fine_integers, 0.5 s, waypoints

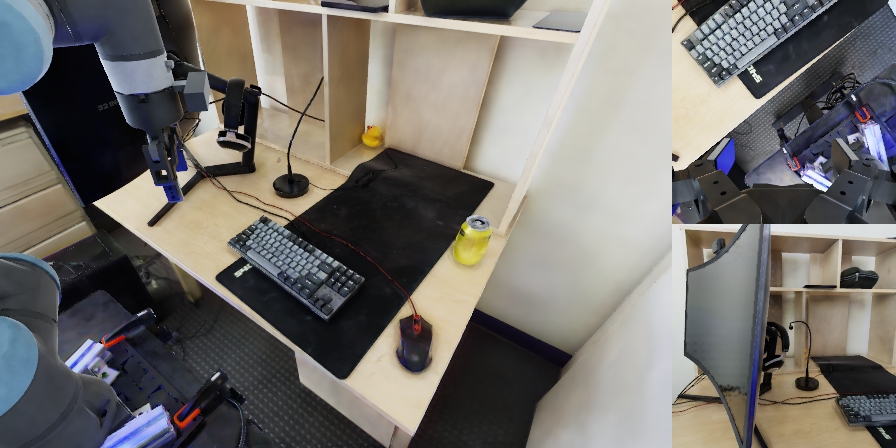R 325 6 323, -2 2 -100, -66 -76 -1, 85. Camera 98 -471 625, 62 44 -66, 57 -82 -1
32452,627,32297,-29279,10926,442,8493

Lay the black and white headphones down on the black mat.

39073,5268,33716,-29559,7092,-955,8493
